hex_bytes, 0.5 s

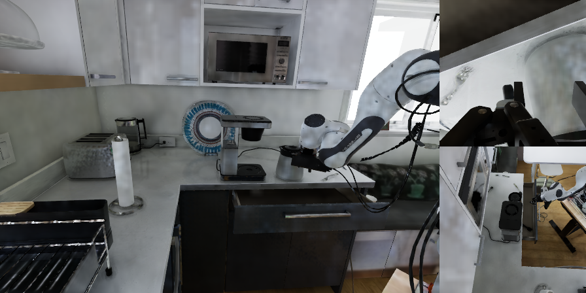R 436 395 984, 23 77 59, -92 -4 40, 44. Camera 716, 1 30 95, 100 -3 0

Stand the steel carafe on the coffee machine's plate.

5B263F8DC8A55C36D77F9
